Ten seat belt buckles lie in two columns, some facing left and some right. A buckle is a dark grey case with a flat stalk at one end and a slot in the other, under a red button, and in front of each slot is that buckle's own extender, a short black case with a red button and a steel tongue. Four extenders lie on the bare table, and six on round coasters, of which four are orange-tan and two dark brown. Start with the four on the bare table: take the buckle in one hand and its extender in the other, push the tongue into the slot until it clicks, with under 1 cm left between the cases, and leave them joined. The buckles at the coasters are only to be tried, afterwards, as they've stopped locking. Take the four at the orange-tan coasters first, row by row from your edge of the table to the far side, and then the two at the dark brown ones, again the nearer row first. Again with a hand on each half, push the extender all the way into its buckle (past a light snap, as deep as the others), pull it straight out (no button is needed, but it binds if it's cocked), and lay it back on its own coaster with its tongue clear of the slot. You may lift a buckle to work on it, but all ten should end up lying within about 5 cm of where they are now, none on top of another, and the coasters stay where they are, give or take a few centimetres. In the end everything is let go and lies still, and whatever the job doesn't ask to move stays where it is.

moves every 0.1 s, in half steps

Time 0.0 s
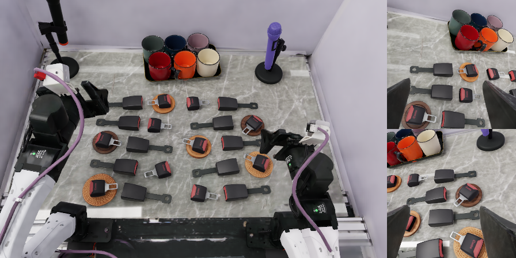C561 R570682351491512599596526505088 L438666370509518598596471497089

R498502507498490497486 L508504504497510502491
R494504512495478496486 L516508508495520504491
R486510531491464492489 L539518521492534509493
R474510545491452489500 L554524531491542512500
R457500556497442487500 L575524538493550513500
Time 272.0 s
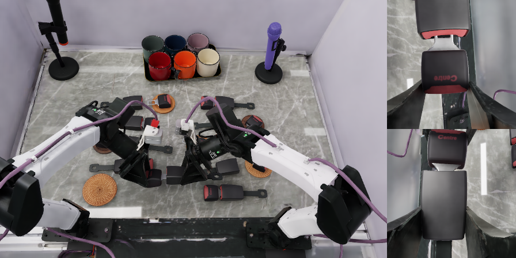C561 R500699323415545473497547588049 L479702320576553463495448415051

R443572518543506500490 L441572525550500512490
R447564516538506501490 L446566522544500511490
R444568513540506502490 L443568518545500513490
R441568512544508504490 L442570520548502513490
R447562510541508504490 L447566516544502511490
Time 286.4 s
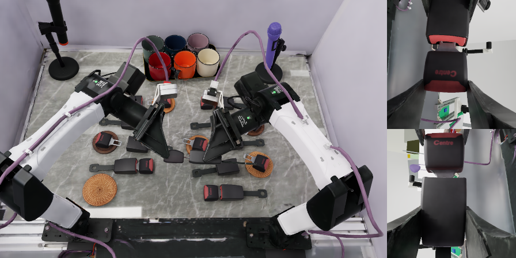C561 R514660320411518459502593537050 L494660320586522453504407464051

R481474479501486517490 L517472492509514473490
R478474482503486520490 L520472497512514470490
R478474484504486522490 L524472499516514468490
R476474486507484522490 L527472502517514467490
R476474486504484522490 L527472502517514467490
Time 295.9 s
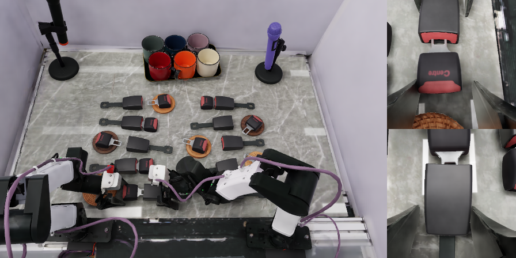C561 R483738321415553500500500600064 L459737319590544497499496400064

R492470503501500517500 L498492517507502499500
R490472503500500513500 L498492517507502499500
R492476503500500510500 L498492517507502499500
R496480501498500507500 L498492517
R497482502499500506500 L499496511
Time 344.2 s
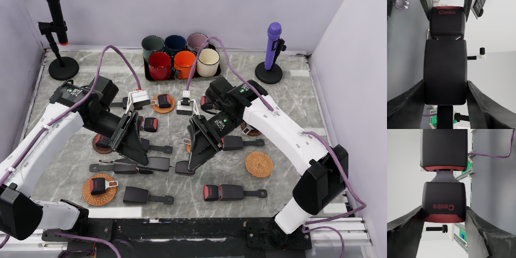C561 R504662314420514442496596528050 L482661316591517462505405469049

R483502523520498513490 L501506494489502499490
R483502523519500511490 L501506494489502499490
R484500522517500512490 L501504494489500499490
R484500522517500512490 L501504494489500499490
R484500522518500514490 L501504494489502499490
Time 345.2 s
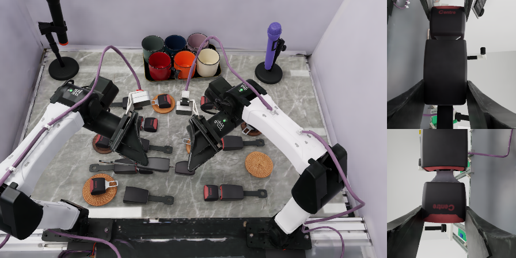C561 R504663314420514441496596528050 L482661316591517462505405469049

R484498522517500512490 L501502494489500499490
R484498522517500512490 L501502494489502499490
R484500522517500512490 L501502494489502499490
R480498520520498520490 L502502493488502497490
R476494518524494524490 L503500490486504498490
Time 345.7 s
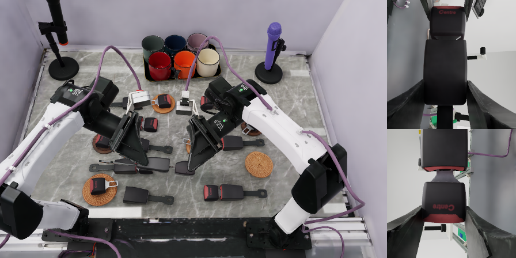C561 R504663314420515441496596529050 L482661316591517462505405469049

R473492521525494529490 L505500491488504497490
R470490523526494530490 L507500492488504494490
R468488524524494532490 L509500495493506491490
R465484527524494534490 L512500496494506489490
R465484527524494534490 L513500497494506489490
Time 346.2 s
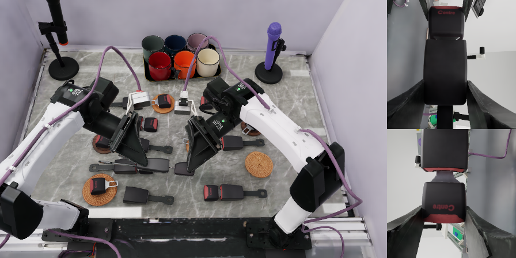C561 R504663314421515440493594532050 L482661316591517462506405470049

R465482527524494534490 L513498497494506489490
R467482526521496534490 L513498497494506489490
R473480524519496531490 L511500494491506492490
R477484523517498525490 L508500494489504493490
R482486519514500522490 L504500492489504496490
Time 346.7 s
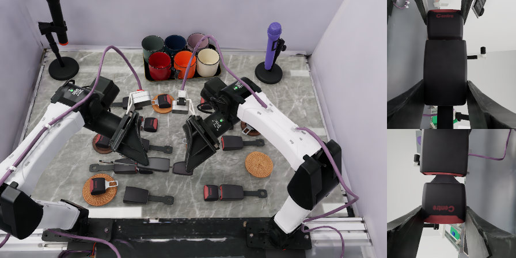C561 R503663315422514439491594533050 L482661316591517462505405469049

R488488517512502516490 L501500492486502498490
R488490517512502516490 L501500492486502498490
R486490518513502517490 L503500490486502498490
R486490518513502517490 L503500490486502498490
R486490518513502517490 L503500490486502498490
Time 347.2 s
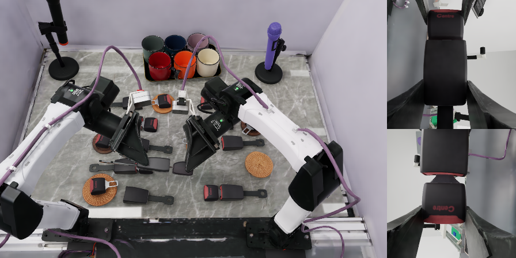C561 R503663315422515440493594533050 L482661316591517462505405470049

R486490518513500517490 L501500492488502497490
R486490518513500517490 L501502492488502497490
R486490518513500517490 L501502492488502497490
R486490518513500517490 L503502490488502497490
R486490518513500517490 L503500490488502497490
R486490518513500517490 L501502492488502497490
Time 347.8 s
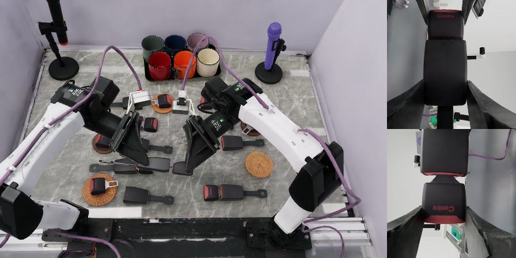C561 R503663315421515440493594533050 L482661316591517462505405470049

R486490518513500517490 L501502492488502497490
R486490518513500517490 L503502490488504497490
R486490518513500517490 L501500492488502497490
R486490518513500517490 L501500492488502497490
R485504519513500513490 L499512493491502502490
R484520522511500507490 L496524495498500507490
R488528517506502505490 L491530492495498509490
R490538513503502500490 L487536490491496512490
R492538509500502500490 L485536487489496511490
R496528505499504498490 L483526485487494510490
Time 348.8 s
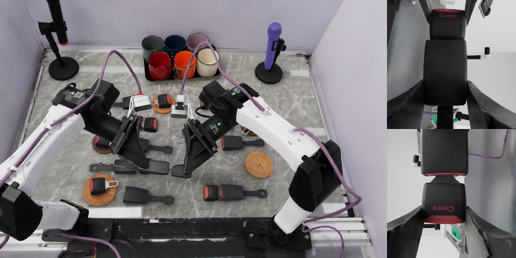C561 R502668314422514439493595531050 L482666316590522462510405469049

R504518502496506495490 L484514482486494508490
R510512500493506491490 L483506481483494508490
R517506499492506486490 L481500482482494509490
R520506497491506482490 L481500482477492510490
R524506494487508480490 L480500480476492511490
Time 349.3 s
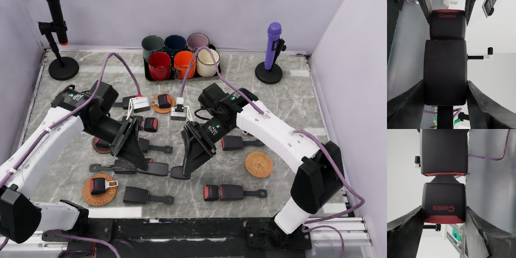C561 R502669314421512439492595529050 L481667315590523463511406468049

R528506491483508475490 L477500480474490512490
R529506488483508475490 L476500478475490514490
R530508487484508472490 L476500478475490514490
R530508487485506474490 L476502478475490514490
R530508487488506474490 L476502478475490514490
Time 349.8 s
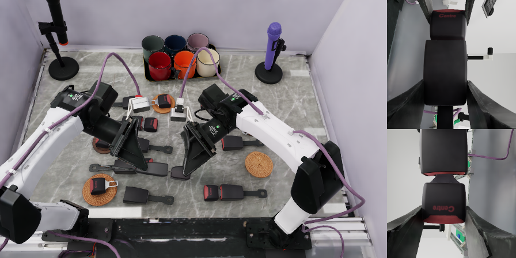C561 R502669314421510439492596526050 L481667315590523463511406468049

R530508487489506473490 L476502478475490514490
R530508487488506474490 L476502478474490515490
R530508487489506473490 L476502478474490515490
R530508487489506473490 L476502478474490515490
R530508487489506473490 L476502478475490514490
R530508487489506473490 L476502478474490515490
R530508487489506473490 L476502478474490515490
R530508487489506473490 L476502478474490515490
R530508487489506473490 L476502478474490515490
R530508487489506473490 L476502478474490515490
R530508487489506473490 L476502478474490515490
R528510494493508478490 L477496483471488512490
R524510499498508481490 L478492484469488509490
R524512504502508486490 L477488487466486508490
R524512502501508484490 L479488486468486507490
R527512499498508481490 L478488484468488507490
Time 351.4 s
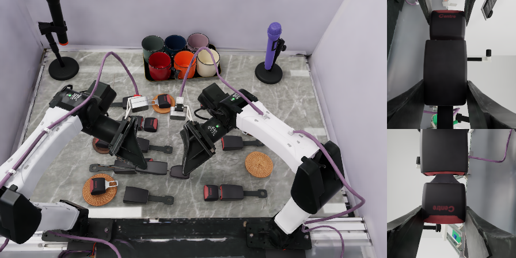C561 R501669315421510439490595529050 L481667316591523465512405470049

R530512497493508478490 L478488482468488507490
R534514494490510475490 L477488480469488509490
R537514492487510470490 L476488478467488510490
R538516491486510468490 L474488477467488510490
R540516489484510467490 L474488477467488510490
R540516489484510467490 L476488476467488510490
R540516489484510467490 L476490476467488510490
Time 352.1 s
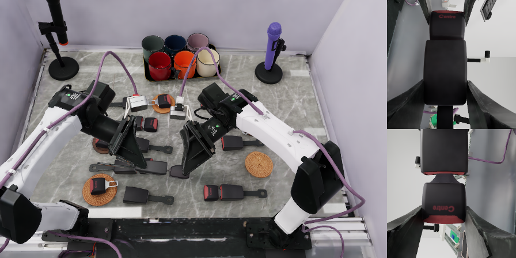C561 R501669315421510439489595530050 L480667316591522465512405471049

R540516489484510467490 L476490476467488510490
R540516489484510467490 L476490476469488509490
R540516489484510467490 L476490476470490510490
R540516489484510467490 L476490476470490510490
R540516489484510467490 L478490474470490510490
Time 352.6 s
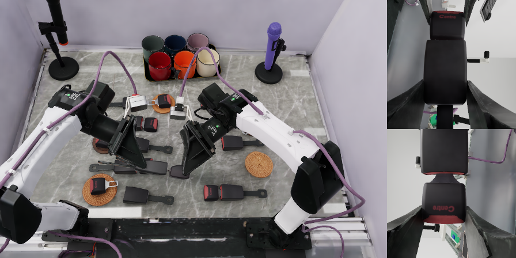C561 R501669315421510439489595529050 L480666316591522465513405472049

R540516489486510468490 L478490474469490509490
R538516491486510468490 L478490474470490510490
R538516491486510468490 L478490474470490510490
R538516491486510468490 L478490474470490510490
R538516491486510468490 L478490474470490510490
R538516491486510468490 L476490476470490510490
R500500500500500500490 L500500500500500500490
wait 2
R504500502
R504500502
R504502515503504500490 L496498511498494501490
R502504526508508504490 L494498522500490500490
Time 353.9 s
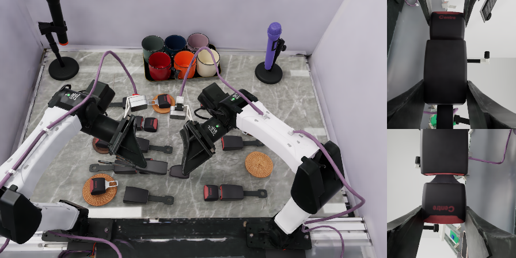C561 R501669315421510440488595530050 L480666317591522466512405471048

R506506524504508499490 L493498521500490500490
R508506514501508494490 L491498517497490502490
R515508503492506486490 L488498507494492505490
R520510497485508481490 L487496503492490506490
R527512492483508478490 L484496502489490506490
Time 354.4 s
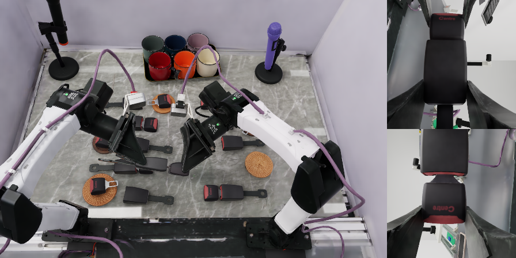C561 R501670317420509441488594532050 L480667319592523468513406469048

R530514490479508473490 L481494502489488509490
R535514486478508469490 L479494499486488508490
R539516482475510464490 L478492497485486509490
R544516479472510461490 L474492495484486512490
R544516479471510459490 L475492494483486511490
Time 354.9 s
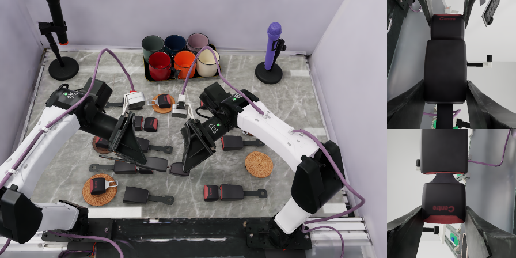C561 R501670317420509441489595529050 L480667319592523469513406469048

R544516479471510459490 L474492492483486511490
R546516477473510458490 L475492491481486512490
R544518479474510460490 L475492491481486512490
R531512484485506471490 L485490487486492508490
R518508491495502481490 L491492485489496506490
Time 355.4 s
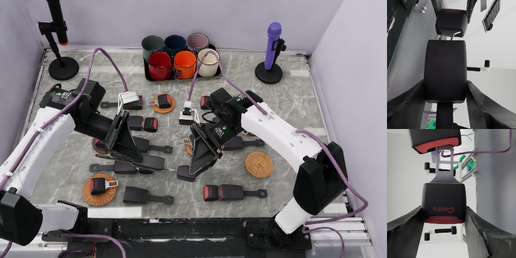C561 R506671314419512442503599516050 L477667319593525473518405474048

R514508495499502486490 L493492488491498505490
R512508499501502489490 L494494492492498503490
R510508500504502492490 L496496495
R508506501504502492490
R507504502504502495490
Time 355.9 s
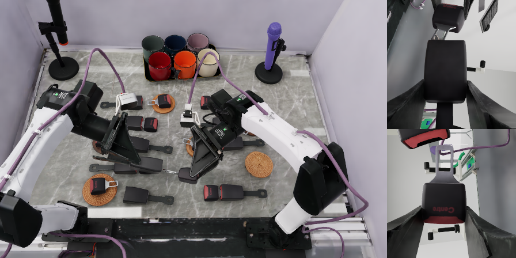C561 R507672313420515442508599515050 L476665318593526473520404478048

R504502502
hold
hold
hold
hold
hold
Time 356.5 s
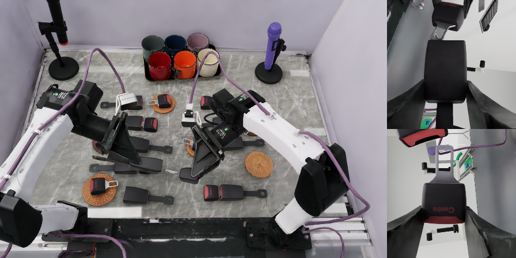C561 R507672313420517443509598516050 L476665318593526473520404479048

R505508509507502502490 L506514508506502501490
R509516515512504503490 L509526515512504503490
R522532528522510503490 L519550531522508508490
R531548537531512504490 L526572540527512512490
R529544531532510506490 L527572538524512512490
